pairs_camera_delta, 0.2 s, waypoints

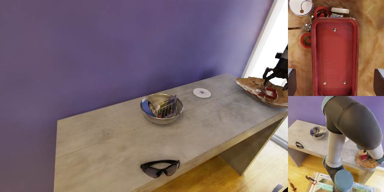R 698 -50 746, 2 83 56, 84 29 -46, 70. Camera 477, -1 -83 -56

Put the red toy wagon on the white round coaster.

position x=+1 y=+7 z=+8 rotation rx=+0.0 ry=-0.1 rz=-0.1 grip=-1
